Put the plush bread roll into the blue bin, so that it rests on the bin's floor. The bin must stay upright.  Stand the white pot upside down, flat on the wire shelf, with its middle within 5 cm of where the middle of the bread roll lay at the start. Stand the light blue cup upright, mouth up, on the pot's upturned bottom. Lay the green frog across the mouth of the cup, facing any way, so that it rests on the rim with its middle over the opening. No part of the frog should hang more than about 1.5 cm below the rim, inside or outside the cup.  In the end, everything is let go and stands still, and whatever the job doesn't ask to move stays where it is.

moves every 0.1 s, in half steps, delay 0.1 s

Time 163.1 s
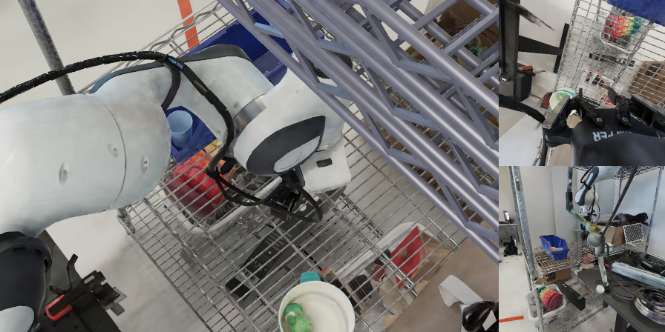C563 R519748356494599491546511588064e436630296

R508518453498534512500
R511522447498536512500
R515524444496540512500
R512524453496534512500
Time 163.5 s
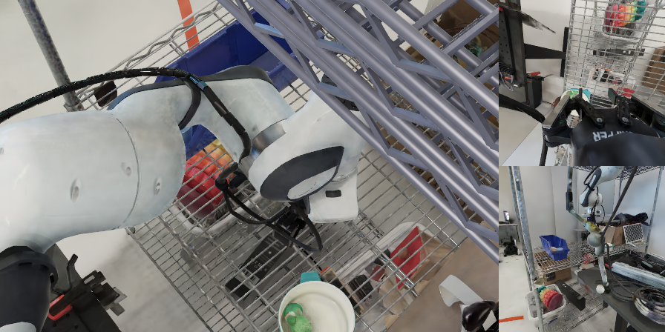C563 R521750344488599489562516577064e438630294

R517528450496536512500
R519530448496540512500
R515528460499534510500
R520530456499536510500
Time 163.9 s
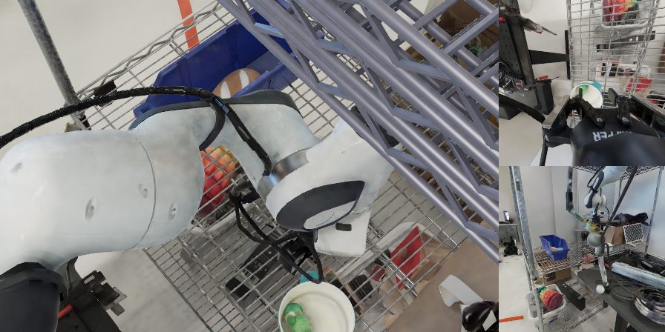C563 R524753333483598487575522563064e441631292

R520528458497534510500
R519526462497534510500
R516522482499524508500
R515520490501520508500
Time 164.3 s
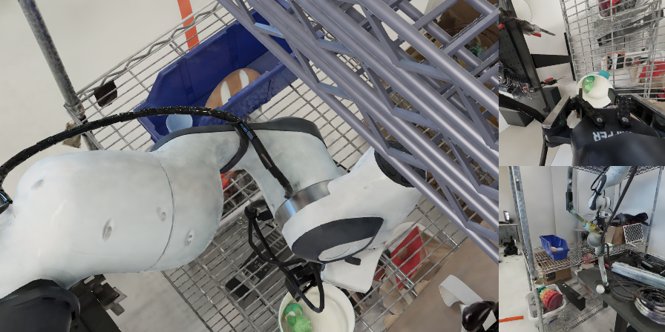C563 R526756322478597487583526549064e444633290

R516518498501518506500
R516516498501518506500
R516516500503516506500
R516514504503514506500
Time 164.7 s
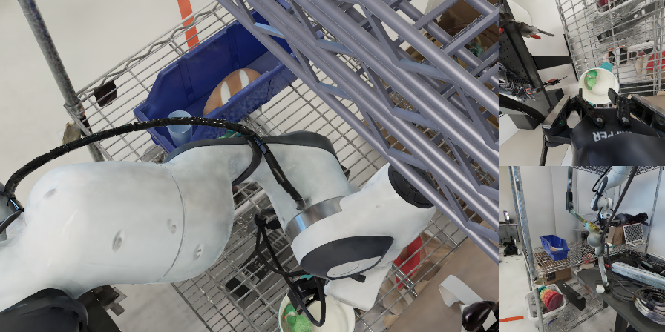C563 R527757317475596487587528541064e445634289

R515514506503512506500
R515514508503512504500
R515514508503510504500
R515514510503510504500
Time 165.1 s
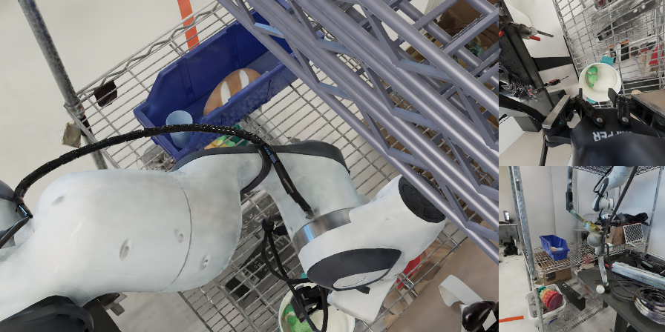C563 R528758314473596487589529536064e446635288

R512512514503508504500
R512510520505506505500
R511510524505504505500
R511508526505502505500
